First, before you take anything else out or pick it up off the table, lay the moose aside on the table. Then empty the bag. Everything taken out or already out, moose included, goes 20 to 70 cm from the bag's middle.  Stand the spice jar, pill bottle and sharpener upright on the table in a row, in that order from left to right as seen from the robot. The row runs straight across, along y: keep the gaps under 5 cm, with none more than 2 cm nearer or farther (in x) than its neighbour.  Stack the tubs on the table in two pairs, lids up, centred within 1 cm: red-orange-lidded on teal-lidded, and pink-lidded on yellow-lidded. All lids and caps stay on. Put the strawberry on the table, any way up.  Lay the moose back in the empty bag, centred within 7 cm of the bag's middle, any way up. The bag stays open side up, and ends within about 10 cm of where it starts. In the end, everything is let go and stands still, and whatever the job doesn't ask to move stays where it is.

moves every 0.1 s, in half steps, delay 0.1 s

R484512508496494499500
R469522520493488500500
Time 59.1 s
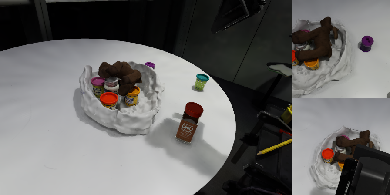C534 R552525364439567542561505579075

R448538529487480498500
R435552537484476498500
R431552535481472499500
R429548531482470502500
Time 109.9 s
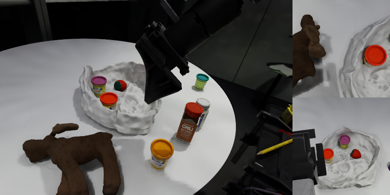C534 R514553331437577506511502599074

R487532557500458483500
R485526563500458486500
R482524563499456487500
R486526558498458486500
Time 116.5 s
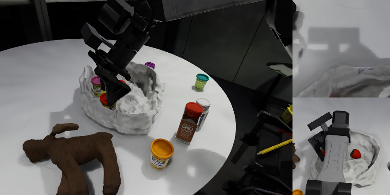C534 R486579354446580475461502592074

R504508498
R500498503
R501496506
R499496504
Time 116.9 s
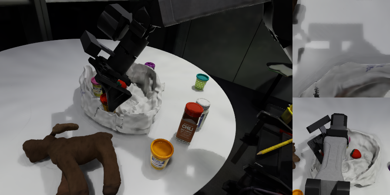C534 R487581352448582475461504592074

R499496504
R499496504
R499496504
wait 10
R498498499500500500460
R498498499500500500460
R498498499500500500470
R498496499499500502484
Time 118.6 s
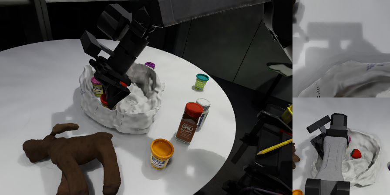C534 R487581353448582476462503592048

R498496499499500502484
R498496499499500502484
R498496496
R498498496
R498498499
hold
hold
hold
R498498499
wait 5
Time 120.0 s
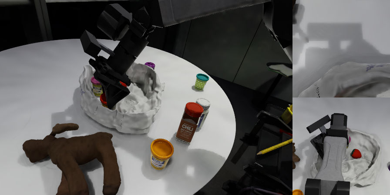C534 R487581353448582476461503592047

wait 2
R501478498
R501456498
R514418508498502499490
R526380518500504500490
R554364528502512501490
R581358542502522501490
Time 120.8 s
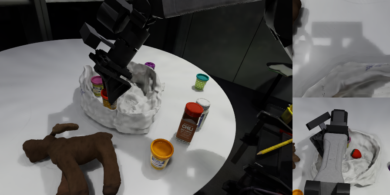C534 R488574353449582475462504592047

R596388548502528501490
R600430548500532497490
R597472543499532494490
R589496543500534493490
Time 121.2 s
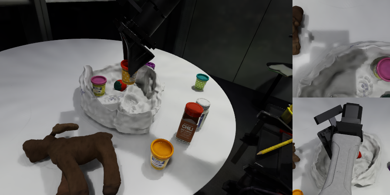C534 R502556359444581481473503596047

R583496546502534497490
R579486551504536501490
R576476556508536506490
R575474557508538506490
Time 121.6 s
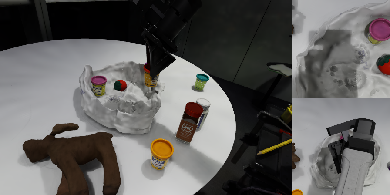C534 R517558363446583488488507599047

R575478557509538504490
R576484556508536503490
R579488555506536502490
R581488552506536502490
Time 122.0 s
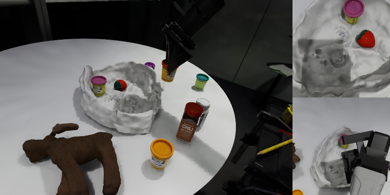C534 R530557370443582499505505600047

R581488552506536502490
R582488550507536500490
R582488550507536500490
R585490550506536499490
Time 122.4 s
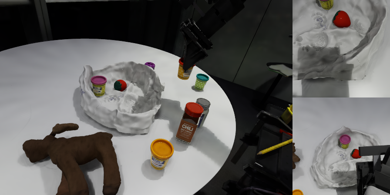C534 R544556376444582509522505597047

R586492548506536499490
R586492548504536498490
R587492547504534498490
R587492547504534498490
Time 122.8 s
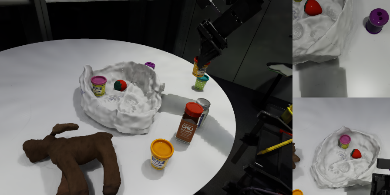C534 R557556383446582519539504592047

R589494543504534498490
R583496539504532498490
R574496535504528498490
R563494529503524500490
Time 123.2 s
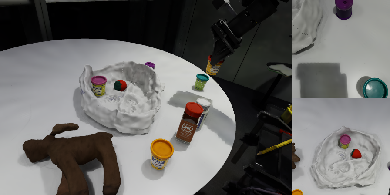C534 R571555389450582528554504584047

R550494526503520500490
R542494520503518500490
R528496512501512498490
R525496510502510497490
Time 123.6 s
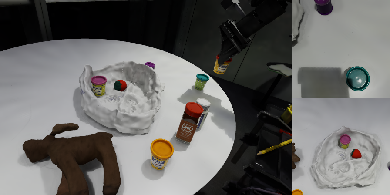C534 R578555392453582533561504579047

R525496510502510497490
R526496511502512497490
R528496512502512497490
R528496512502512497490
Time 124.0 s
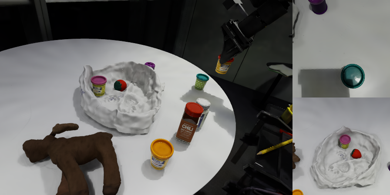C534 R580555393454582534564504577047

R529496511502512497490
R525496510502510497490
R520494507502508497490
R515496503501506498490
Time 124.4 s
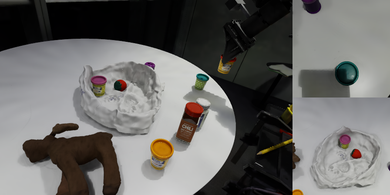C534 R582555394455582536566504575047

R512496504501506498490
R512496504501506498490
R512494504501506498490
R510496502
R509498501
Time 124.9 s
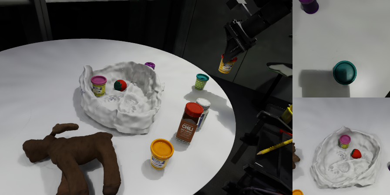C534 R583555395455582537567503574047

R504500501
hold
hold
hold
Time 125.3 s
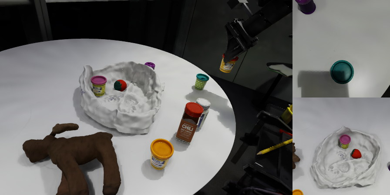C534 R584554395456582538568503573047

R485508511
R469514523500498500490
R448524542
R438526557
R434520563
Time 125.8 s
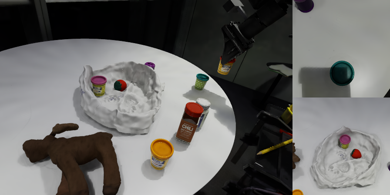C534 R582558396458583536569504573047

R449506552508498503490
R460508543508500503490
R468514536506500502490
R468522531
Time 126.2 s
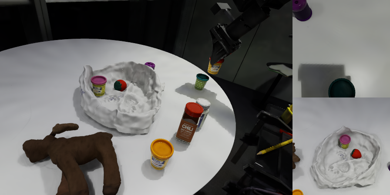C534 R576561402458583536569503573047

R469524530
R470516528505496503490
R473512525506496502490
R476512520506496502490
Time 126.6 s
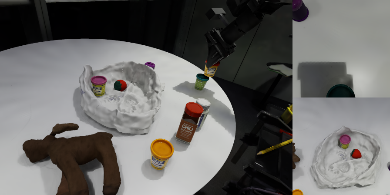C534 R575565404458583536569503572047

R477516518505496503490
R480520515
R483524510
R485524504
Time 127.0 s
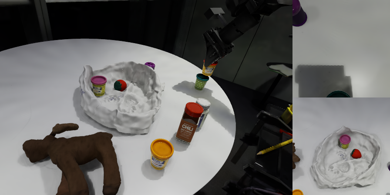C534 R574565406457582539569502572047

R487522501
R488520499
R488520499
R490518498
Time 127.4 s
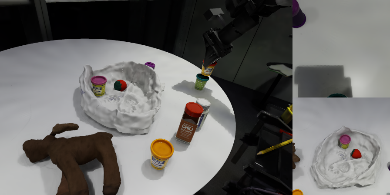C534 R573566407457582539569502572047

R490510498
R492502497
R496498499
hold
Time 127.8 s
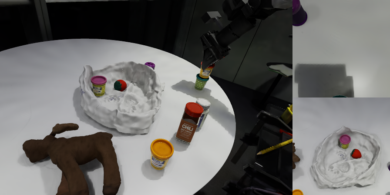C534 R572568406457582538568502573047

hold
hold
R500500500500500500527
R500500500501500498527
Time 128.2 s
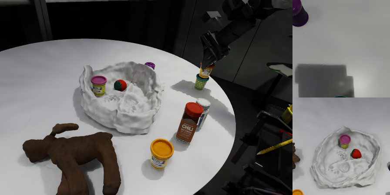C534 R572568406456582537568503573049

R500500500501500498523
hold
hold
hold
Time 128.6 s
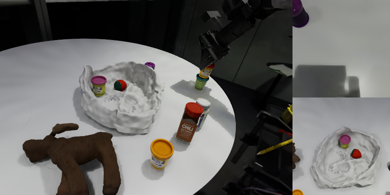C534 R571568407456582538568502574074

hold
hold
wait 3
R503478500
R501454498
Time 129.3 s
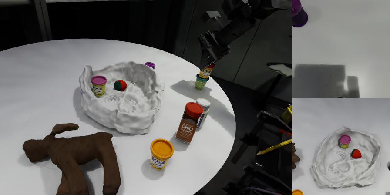C534 R572568407457582538568502573074

R497412498
R492368501
R460358487505494503500
R436368465504488505500
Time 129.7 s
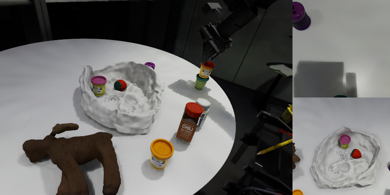C534 R571558407457582537567502574074

R423424443499484504500
R424474437494486501500
R434502444494488498500
R460502467
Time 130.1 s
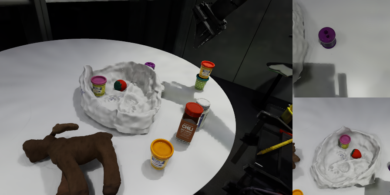C534 R556547401451580535559501581074

R457510475499496502500
R448520476499494502500
R432528472500492503500
R444526478499494502500
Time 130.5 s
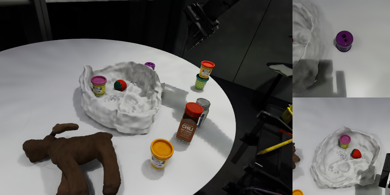C534 R548548396450580532555501584074

R443528477499492502500
R441526480499492504500
R430528478501492506500
R444522485502494504500
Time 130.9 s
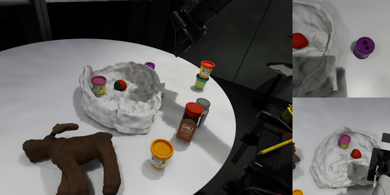C534 R539552390448581528549502587074

R436522480501492506500
R435522481501492506500
R423526478501490506500
R439516486504494505500
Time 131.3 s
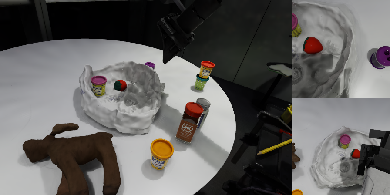C534 R530557385446581524544502590074

R435506488504492508500
R436494494505494511500
R433494497505494511500
R441498497503496510500
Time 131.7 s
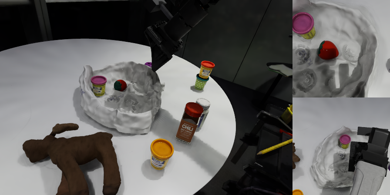C534 R521561381445581521538502592074

R447500495503496507500
R463496501503498507500
R467492506503498507500
R469490505503500507500
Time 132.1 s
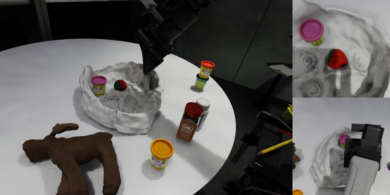C534 R516564378443580519535502594074

R468492504503500507500
R467494501503498507500
R467496501503498507500
R466494503503498507500
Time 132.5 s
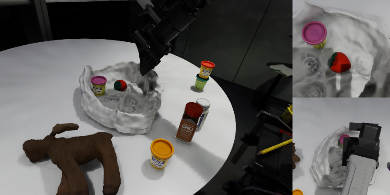C534 R513564377443580519534502594074

R469492505503498507500
R475488507503500507500
R480488508503500507500
R483488510501502506500
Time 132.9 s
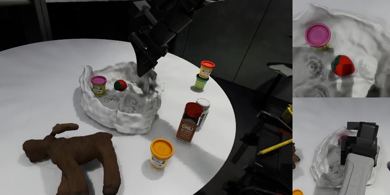C534 R511565377442580518533502594074

R483488510
R483488510
R488490506
R495496504
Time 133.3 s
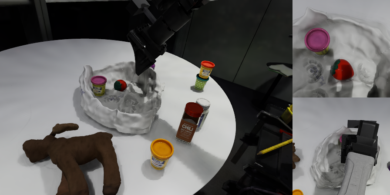C534 R510564378441578519533502594074

hold
hold
hold
hold
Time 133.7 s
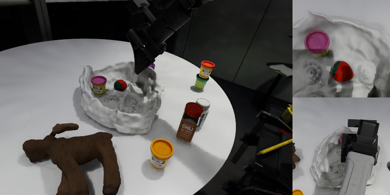C534 R509564378441578519534502594074

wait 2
R481506506
R462516512
R442530520
R436542518
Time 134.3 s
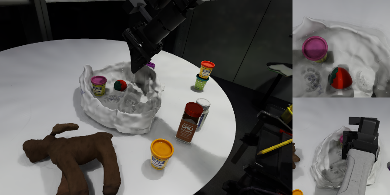C534 R505565380440577520534502594074

R441544515
R454552509
R471556507
R483552503499500494500
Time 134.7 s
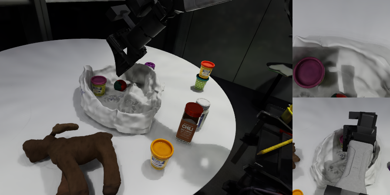C534 R494572384439577519533503594074

R492550501
R493540500
R493530500
R494524498
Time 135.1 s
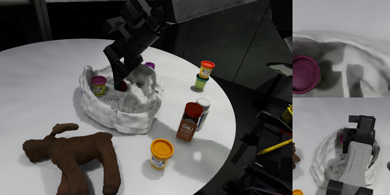C534 R492579384440578519533503594074

R498526496
R503532495
R507538493
R510542492499502494500
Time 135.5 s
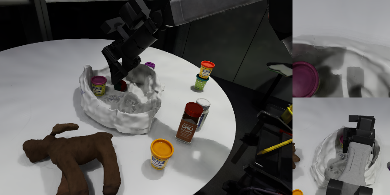C534 R490580385438576520533502594074

R511546491497502493500
R512542489497500493500
R512534489497500493500
R512528489497500493500
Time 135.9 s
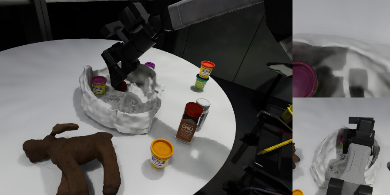C534 R490583385438576520533502594074

R512524489497500493500
R512524489497500493500
R514524490497500493500
R511524491499500494500
R510518492
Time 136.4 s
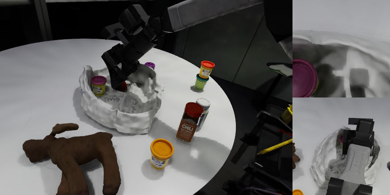C534 R491584385439577519533503594074

R505508496
hold
R498494503
R498494503
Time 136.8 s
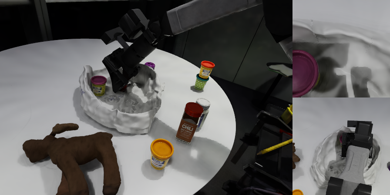C534 R492586384440578519533503594074

R499496502
R499496502
R499496502
hold
hold
hold
R500496500
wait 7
R502498501500500500460
R502498501500500500460
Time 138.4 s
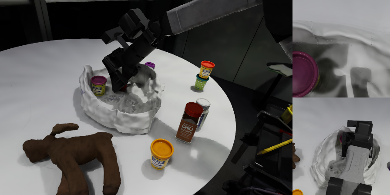C534 R492586384440578519533502594067

R500498500500500500467
R500498500500500500486
R500498500500500500488
R500498500500500500488
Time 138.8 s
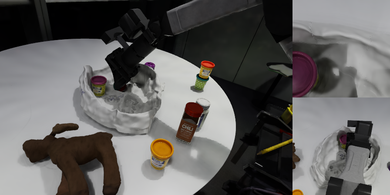C534 R492586384440578519533502594040

R500498500500500500488
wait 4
R500476500
R500456500
R509418509
R516378519502502501490
R533348530502506504490
R546334542503508507490
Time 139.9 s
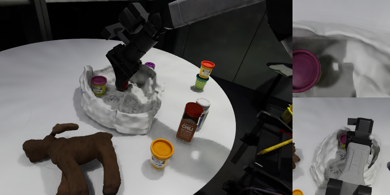C534 R494580383443580518534503594039

R566366552504514505490
R578408552500516503490
R579446544498516499490
R584482537496516495490
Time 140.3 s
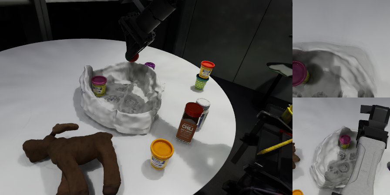C534 R502559392440576526541501591039

R585500535495518494490
R584502540496520495490
R581498545500522500490
R578494550502524504490
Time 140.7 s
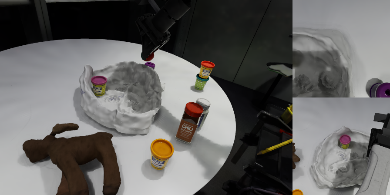C534 R515561397446580528549503587039

R571492552505524506490
R561504555507522507490
R557516555507520507490
R553526550507518507490
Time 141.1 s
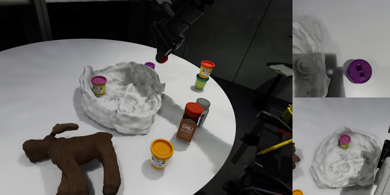C534 R528564403451581533559503581039

R544538545507514507490
R535544541509512509490
R523542541510508510490
R510524534510504510490
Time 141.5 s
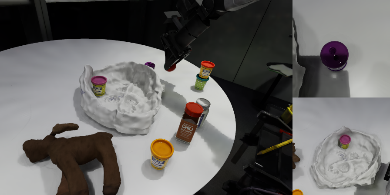C534 R538573408455581536565502576039

R503524531509502509490
R497530525507500507490
R499542519504500505490
R504550512
